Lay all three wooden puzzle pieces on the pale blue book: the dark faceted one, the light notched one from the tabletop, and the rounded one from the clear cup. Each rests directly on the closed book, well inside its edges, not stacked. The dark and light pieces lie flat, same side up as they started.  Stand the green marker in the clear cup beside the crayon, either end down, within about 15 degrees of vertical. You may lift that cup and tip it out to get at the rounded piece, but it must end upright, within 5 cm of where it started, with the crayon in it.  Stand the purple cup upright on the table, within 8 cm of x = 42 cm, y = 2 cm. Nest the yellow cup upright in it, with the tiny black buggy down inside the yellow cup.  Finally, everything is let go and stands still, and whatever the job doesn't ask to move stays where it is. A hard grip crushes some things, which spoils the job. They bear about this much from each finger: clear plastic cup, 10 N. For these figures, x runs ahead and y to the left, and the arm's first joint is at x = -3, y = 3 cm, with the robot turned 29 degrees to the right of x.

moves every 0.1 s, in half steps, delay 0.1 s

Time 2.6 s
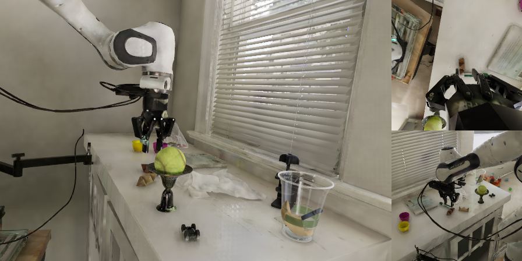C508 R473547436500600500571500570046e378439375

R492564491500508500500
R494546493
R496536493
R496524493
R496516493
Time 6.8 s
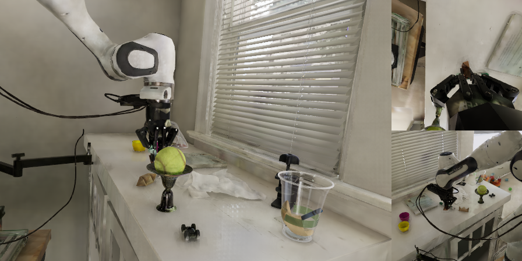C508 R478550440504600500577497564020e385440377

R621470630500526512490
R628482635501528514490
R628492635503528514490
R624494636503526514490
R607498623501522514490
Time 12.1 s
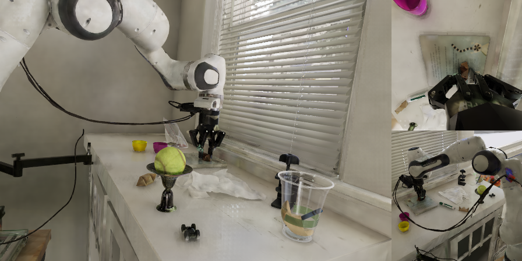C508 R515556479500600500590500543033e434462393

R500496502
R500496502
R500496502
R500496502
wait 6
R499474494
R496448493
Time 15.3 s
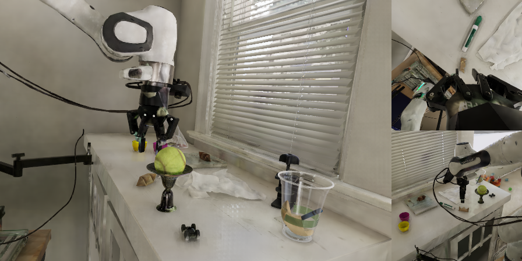C508 R475541414499600499594501467045e369440370

R498508492
R499504494
hold
hold
hold
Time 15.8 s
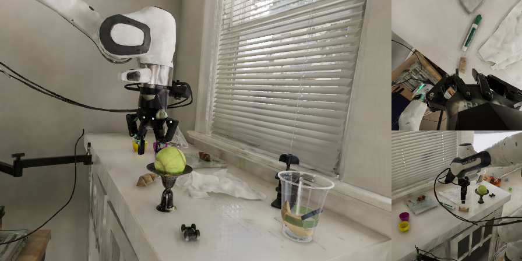C508 R475542413500600501594501467045e368440370

hold
hold
hold
hold
hold
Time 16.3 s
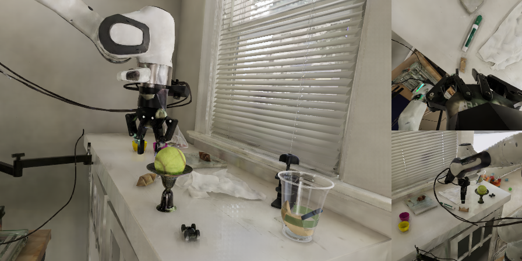C508 R474542413500600501595500467045e368440371

R502522498498508500500
R502544498498514500500
R500566498500514500500
R500582500500512502500
R500574502500510502500
R501562504498508502500
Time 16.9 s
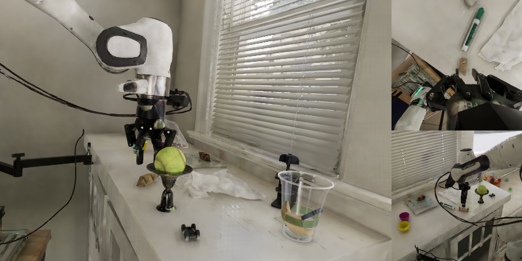C508 R474550412501600501593500464045e369440372

R503546505498506502500
R504536507
R503522505
R503514505
R503508504
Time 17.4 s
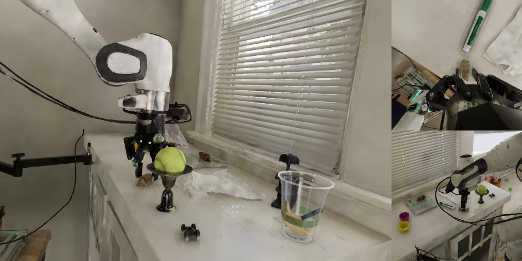C508 R474558412500600501593500463045e374440373

R503506504
R503506504
R503506504
R503504504
R503504504
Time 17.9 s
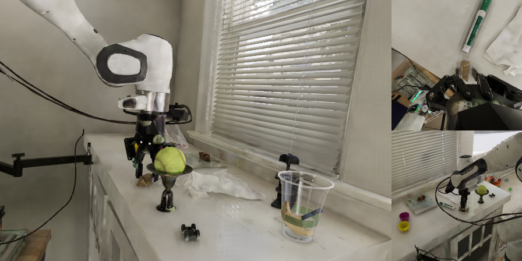C508 R474558412500600501592501462045e374439373

hold
hold
R504498499
R502496502
R502496502
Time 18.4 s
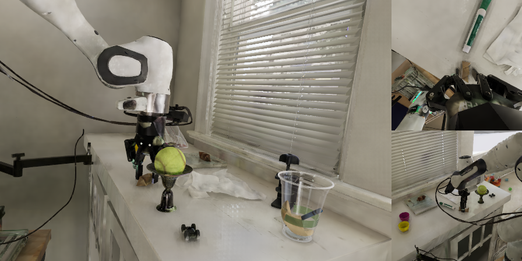C508 R474559412500600500592500461045e375439373

R500496502
hold
hold
hold
hold
R498500500500500500460
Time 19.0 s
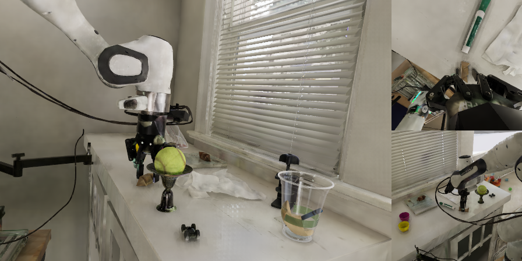C508 R475559413500600500592500461045e375439373

R498500500500500500460
R498500500500500500460
R498500498500500500467
R500500498500500500477
R500500498500500500479
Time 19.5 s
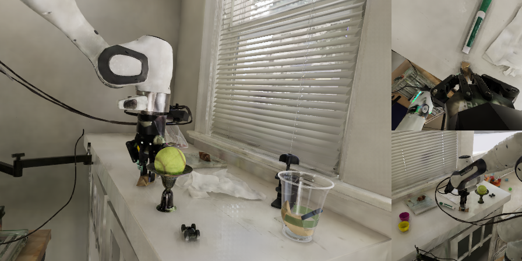C508 R475559413500600500592500461020e375439373

R500500498500500500479
R500500498500500500479
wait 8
R503478514500498500490
R508456527500494500490
R519438563500464500490
R530430596500434500490
R536438615500408502490
R540452623499394504490
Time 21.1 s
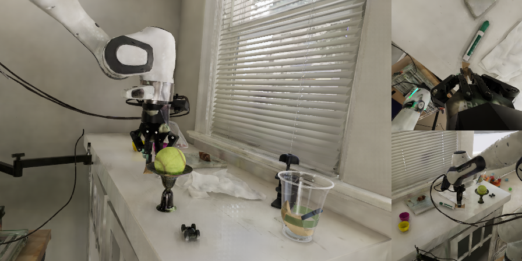C508 R477551421502600500598498479020e377439373

R543468618499388506490
R544478615499386506490
R543484612498386509490
R542484612497386507490
R540484612497384507490
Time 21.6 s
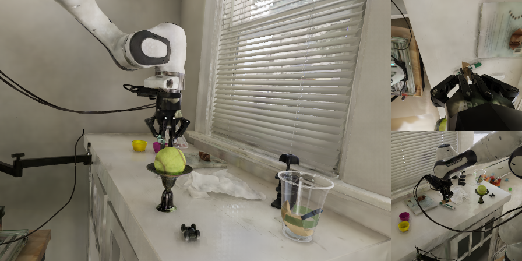C508 R484544441502600500589498546020e389439376

R538486615499384506490
R538486617499384506490
R541488620499384506490
R543494628499384506490
R547500637499384506490
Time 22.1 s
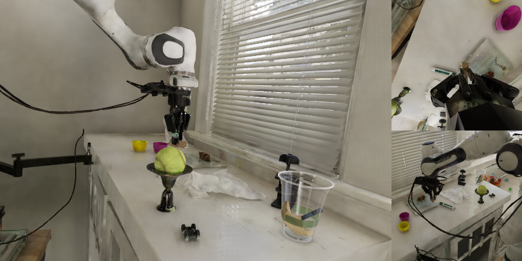C508 R490541461502600500537500593020e404443382

R546514633499404506490
R545526628501422506490
R534544593501450506490
R523558561501470506490
R513554534501484506490
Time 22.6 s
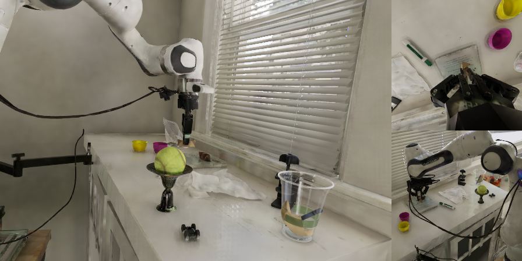C508 R497546480502600499488501599020e419451391

R508544521503490504490
R508530519504492501490
R506522517504492499490
R505510515506492499490
R505504515506494499490
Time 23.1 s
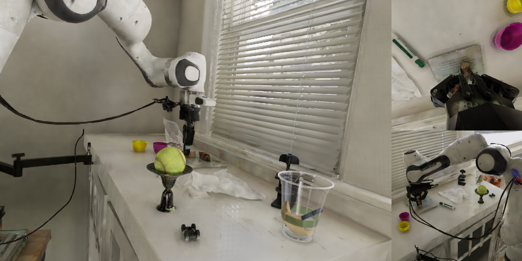C508 R498555482499600497485503599020e425455393

R505502515506494499490
R503502516506494499490
R503502516506494499514
R503502514506494499513
R502502512504494501513
R500502508502496502513
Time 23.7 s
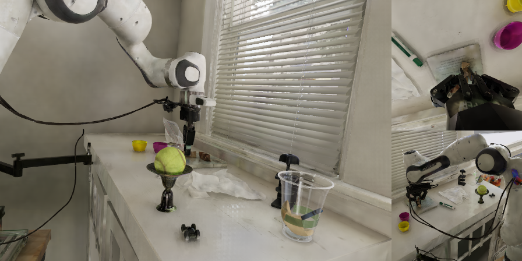C508 R498555483500600499483501599025e425455394

R497500505
R499496504
R498494502
R500494502
R500496500
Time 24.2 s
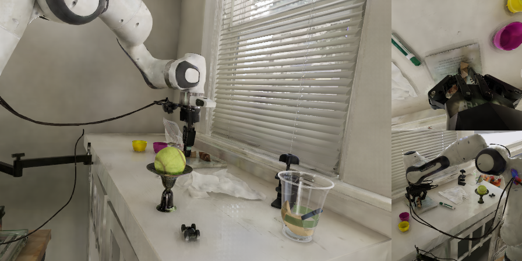C508 R498556484500600499482501598033e426456394

hold
hold
R497500496
R497500496
R497500496
R497500496
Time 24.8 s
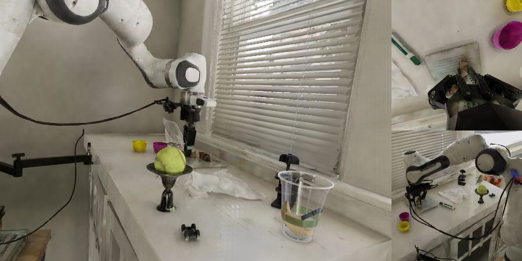C508 R499555484500600500482500598033e426456394

R496500499
R496500499
R496500499
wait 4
R500472500
R500448500
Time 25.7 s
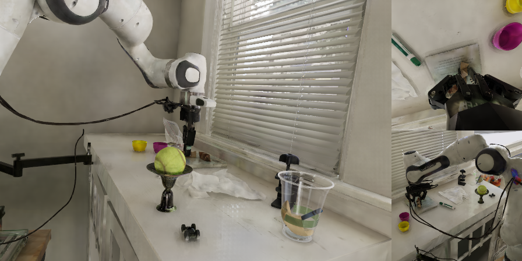C508 R498555484499600500482500598033e425455394

R468426525500498498540
R434412546500494498540
R398428570500490498540
R376448583499490496534
R383472577499494496525
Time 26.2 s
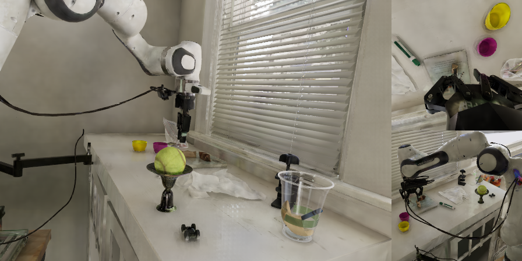C508 R489544492498600501477499597059e422454395

R397490566497496496515
R428498546497500496506
R451502529
R478502513497504496500
R493502504497506495500
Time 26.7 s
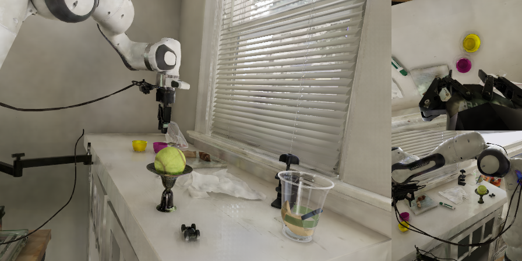C508 R471542504497600501471499596080e418453398

R502502500497506495500
R504502499499506494500
R504502499499506494500
R504502499499506494500
R504502499499504494500
R504502497
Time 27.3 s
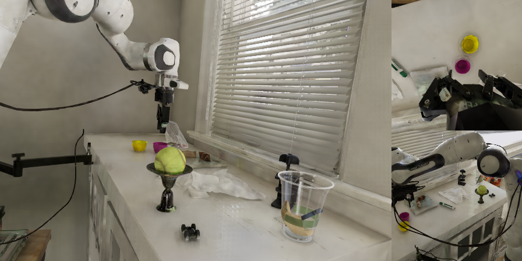C508 R471542504498600500473499596080e417453398

R504502497
R504502497
R504502497
hold
hold
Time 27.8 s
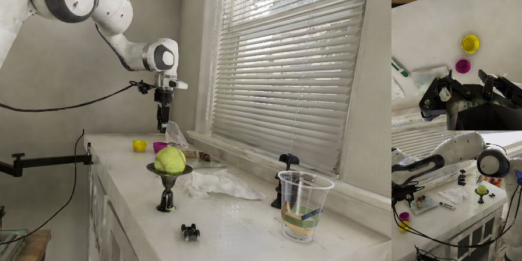C508 R471542504499600499474500596080e417453399

hold
hold
hold
hold
hold
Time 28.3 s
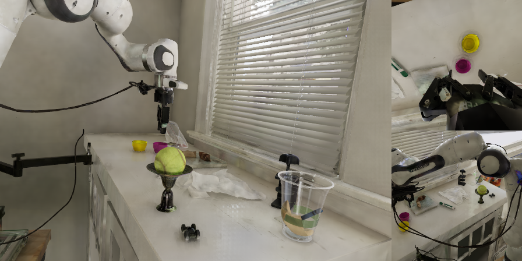C508 R471542504500600500474500596080e417453399

hold
hold
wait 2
R500520500
R500538500
R500556500
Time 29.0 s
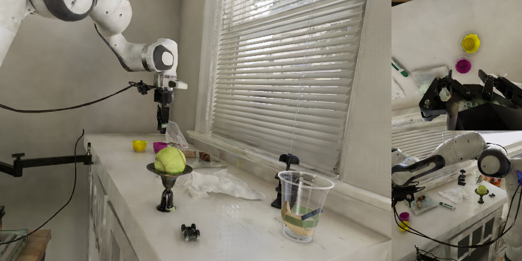C508 R471543504500600500474500596080e417453398

R500566500
R501560504
R501550506
R502540508
R502532510
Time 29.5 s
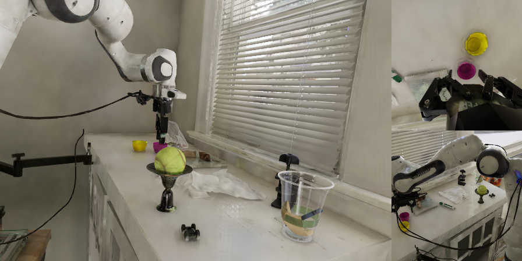C508 R471552503500600500473500596080e418453399

R502522510
R502516510
R502510512
R502508512
R502508512
